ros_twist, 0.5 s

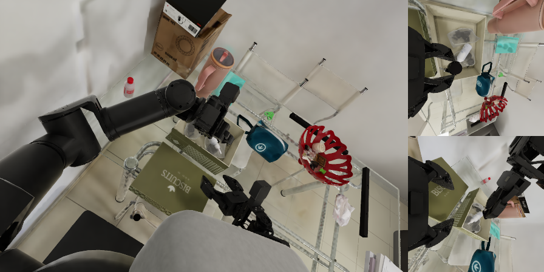R 439 -68 132, 55 60 -57, 61 -76 -22, 88. L 568 -25 171, 43 -41 -81, -14 -91 39, 43. Camera 100 100 853, 53 -8 -84, 45 -82 36

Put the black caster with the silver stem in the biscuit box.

right_twist: {linear: {x: -0.151, y: -0.043, z: -0.101}, angular: {x: 0.25, y: 0.36, z: -0.33}}
right_gripper: {position: 0.092}
left_twist: {linear: {x: -0.002, y: -0.028, z: -0.153}, angular: {x: -0.05, y: 0.02, z: -0.10}}
left_gripper: {position: 0.000}
